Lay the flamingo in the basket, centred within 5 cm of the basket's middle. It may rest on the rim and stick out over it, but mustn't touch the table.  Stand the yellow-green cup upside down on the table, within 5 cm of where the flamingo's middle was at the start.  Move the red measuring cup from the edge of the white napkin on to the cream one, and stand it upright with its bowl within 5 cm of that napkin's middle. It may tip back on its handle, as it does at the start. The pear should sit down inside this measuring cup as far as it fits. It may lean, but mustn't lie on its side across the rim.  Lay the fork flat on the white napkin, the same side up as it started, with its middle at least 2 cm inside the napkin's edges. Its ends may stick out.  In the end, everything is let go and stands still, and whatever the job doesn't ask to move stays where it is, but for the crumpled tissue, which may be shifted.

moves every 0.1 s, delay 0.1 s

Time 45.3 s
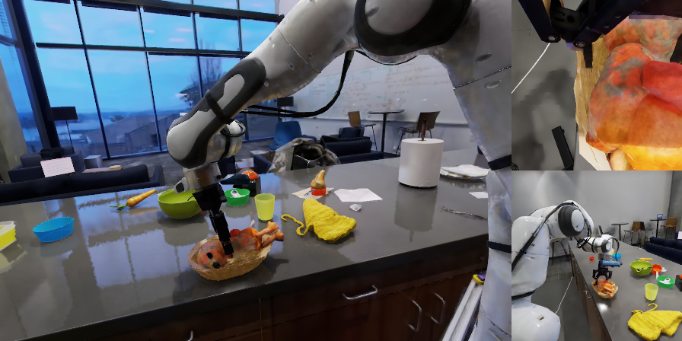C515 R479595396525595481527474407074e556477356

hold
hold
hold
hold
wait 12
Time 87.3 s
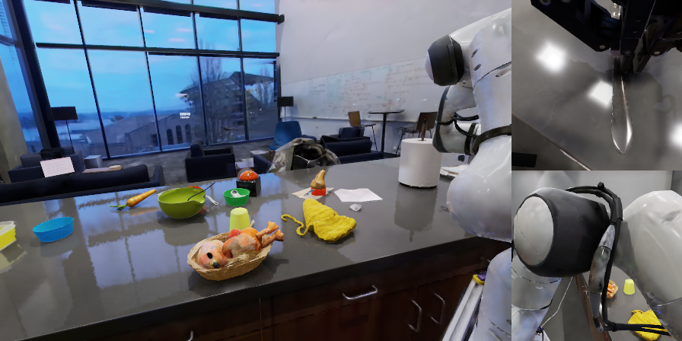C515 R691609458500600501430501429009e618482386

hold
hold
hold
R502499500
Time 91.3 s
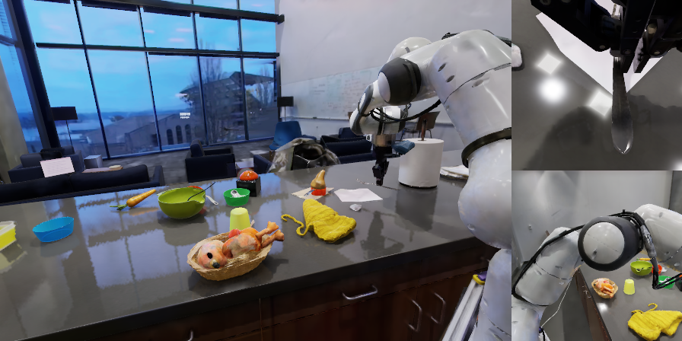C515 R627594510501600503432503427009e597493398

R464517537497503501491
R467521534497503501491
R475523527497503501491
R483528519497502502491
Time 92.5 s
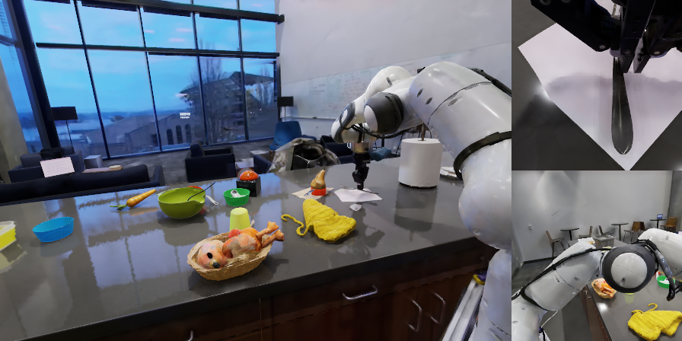C515 R615603521503600501432503427009e594507406

R497519506500503503491
R497517506500503503491
R497514506500503503491
R496513506500503503491
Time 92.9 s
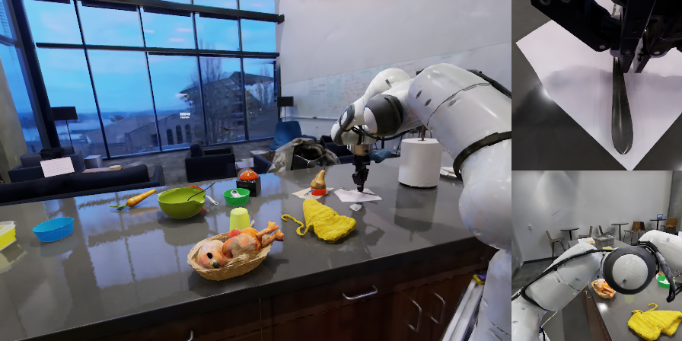C515 R615605521503600500432502427009e594508406

R496512506500503504491
R496513506500503504491
R498512505500502503540
R500509504500501502540
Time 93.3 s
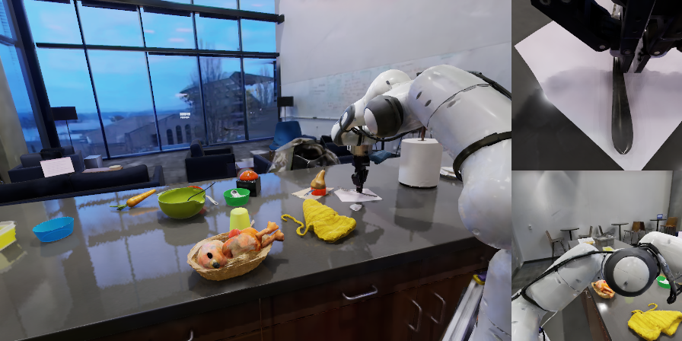C515 R614607522501600501431501428009e595509407

R500504503500501501540
R499500501500500500531
R498498500499500500522
R498497498499500500512
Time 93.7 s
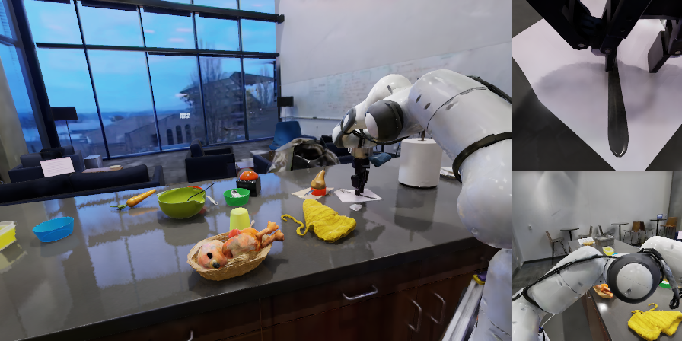C515 R614609523500600501430501429042e596512408

R499498497
R500500496
R500500496
R500500496
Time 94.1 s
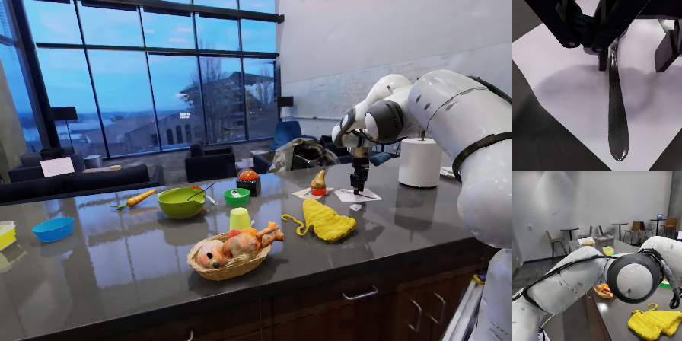C515 R614609523500600501430500429050e596512408

R501499498
R501499498
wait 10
R499488498
R499477496
R499459490500499499539
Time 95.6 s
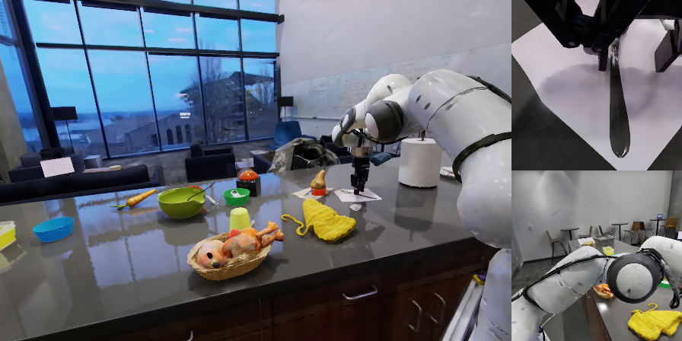C515 R614608523500600500430500429050e596511407

R498446484500499499539
R496439474500500500536
R495438465499500500527
R494439458499500501517
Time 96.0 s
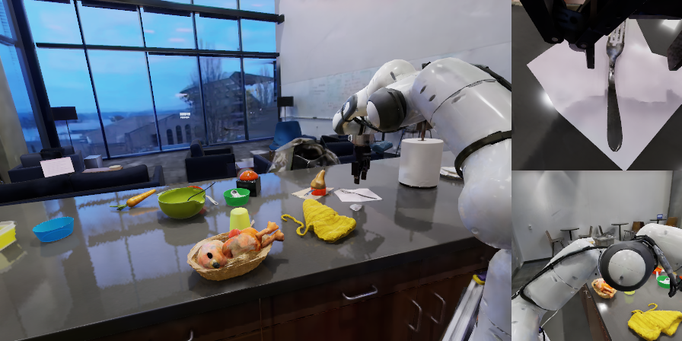C515 R614593521501600501430501429075e595503404

R494442454499500501509
R494461463
R495480473
R496496483
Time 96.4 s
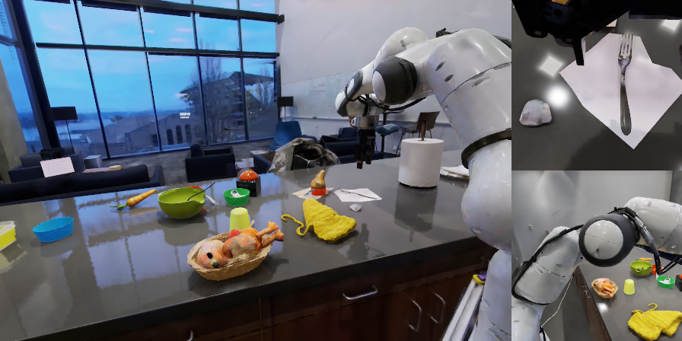C515 R614576512500600501430501429088e594490395

R498505490
R499507494
R499505497
hold
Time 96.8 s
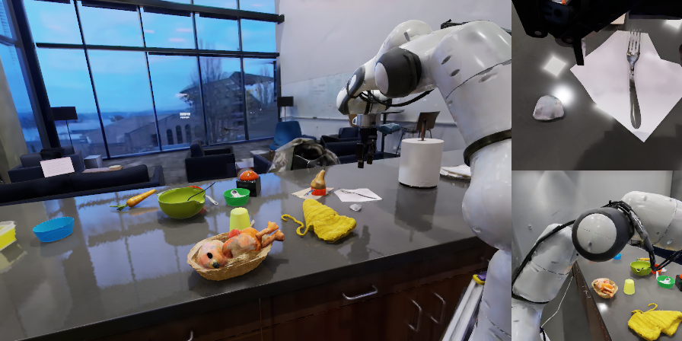C515 R613576508499600499430499429088e594487393

R500498502
R500497502
R501497502
hold
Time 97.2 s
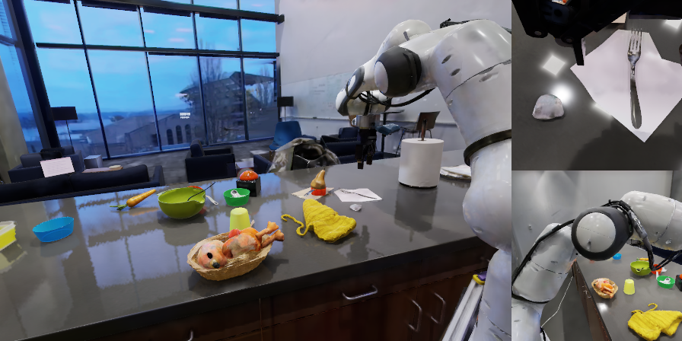C515 R613576509500600500430500429088e593486392

hold
hold
hold
hold
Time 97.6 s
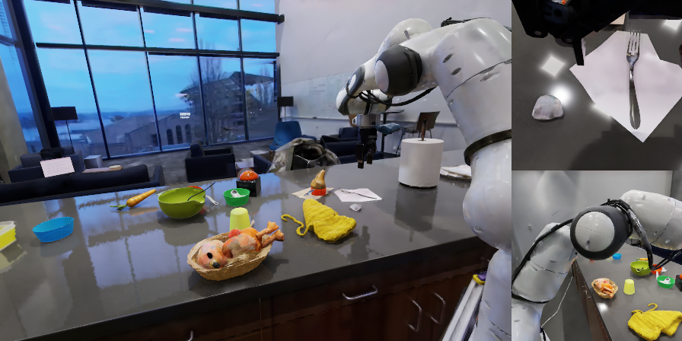C515 R613576509500600500430500429088e593486392

hold
hold
hold
hold
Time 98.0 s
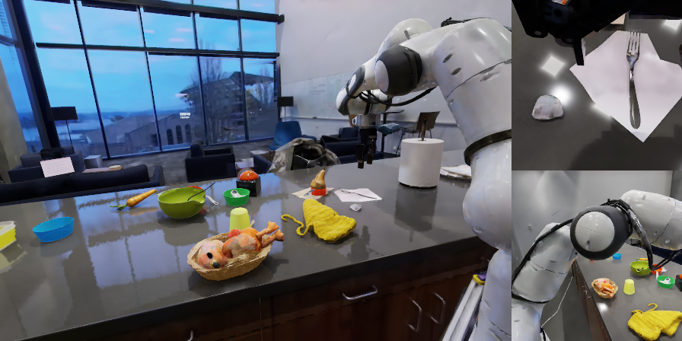C515 R613576509500600500430500429088e593486392

hold
hold
hold
hold
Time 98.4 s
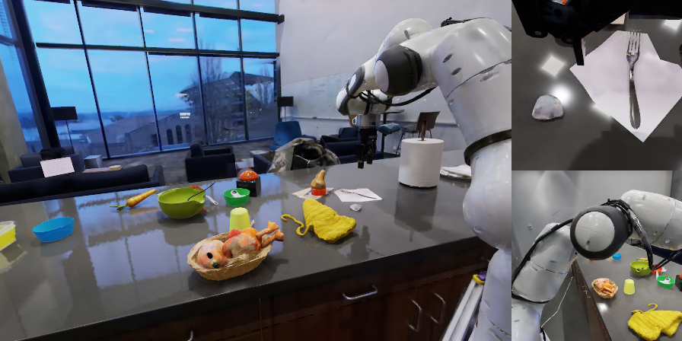C515 R613576509500600500430500429088e593486392

hold
hold
hold
hold
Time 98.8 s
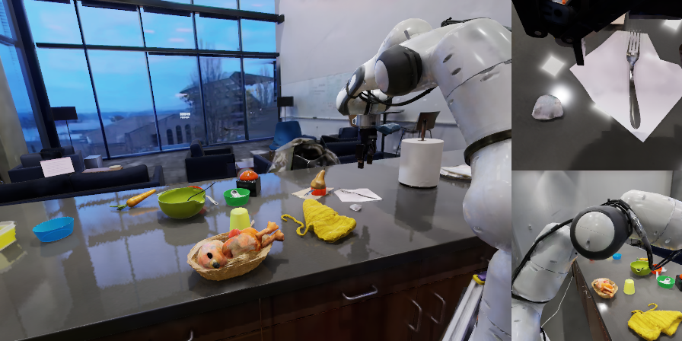C515 R613576509500600500430500429088e593486392

done
